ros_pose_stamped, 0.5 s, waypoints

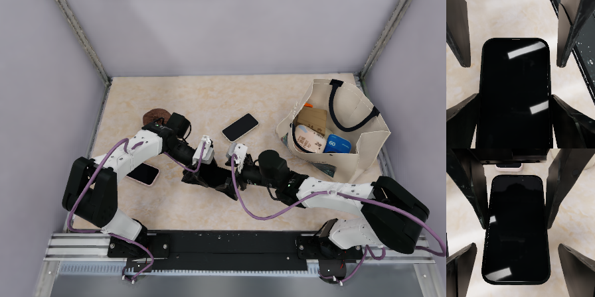R 194 28 148, 30 92 -27, 94 -32 -6, 86. L 205 70 132, -29 -82 -48, -95 32 3, 75. Camera -163 -5 955, 49 4 -87, 1 -100 -4
right_pose: {position: {x: 0.1937, y: 0.0284, z: 0.1485}, orientation: {x: -0.657, y: -0.448, z: -0.480, w: 0.370}}
right_gripper: {position: 0.0864}
left_pose: {position: {x: 0.2051, y: 0.0699, z: 0.1323}, orientation: {x: 0.510, y: -0.694, z: 0.284, w: 0.421}}
left_gripper: {position: 0.0753}

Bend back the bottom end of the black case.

right_pose: {position: {x: 0.1965, y: 0.0308, z: 0.1548}, orientation: {x: -0.654, y: -0.445, z: -0.486, w: 0.371}}
left_pose: {position: {x: 0.2053, y: 0.0701, z: 0.1320}, orientation: {x: 0.510, y: -0.694, z: 0.284, w: 0.421}}
left_gripper: {position: 0.0598}
